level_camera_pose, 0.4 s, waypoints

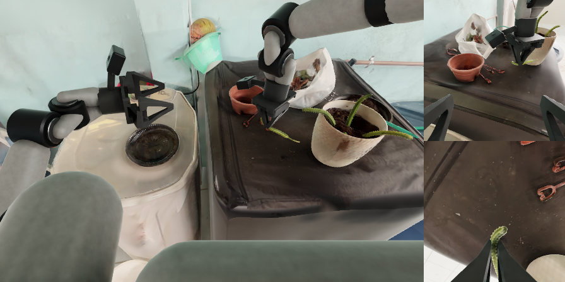R 152 380 436, 1 100 -2, 72 1 69, 6. L -114 276 418, 92 14 36, 36 0 -93, 89. Base. Camera 471, 0 72 70, 100 1 0
R538595359501600498572501569006 L471569354592514536536500407089 B500500500

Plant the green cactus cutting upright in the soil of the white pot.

R538595359501600498572501569004
